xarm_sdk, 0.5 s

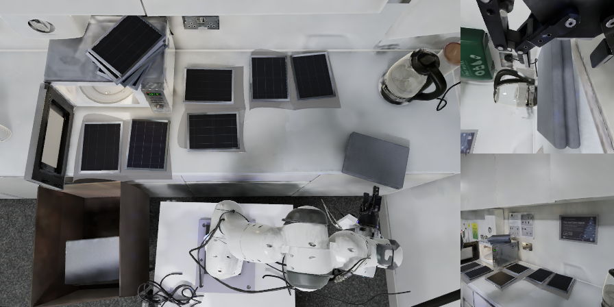R 208 -582 45, 96 -23 -15, -15 3 -99, 88. Camera -14 3 1410, 25 -1 -97, 3 -100 2
arm.set_servo_cartesian([208.0, -581.8, 44.8, -98.6, -0.2, -103.4])
arm.set_gripper_position(850)

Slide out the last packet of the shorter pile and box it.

arm.set_servo_cartesian([255.8, -598.2, 22.9, -89.8, 0.3, -104.7])
arm.set_gripper_position(676)
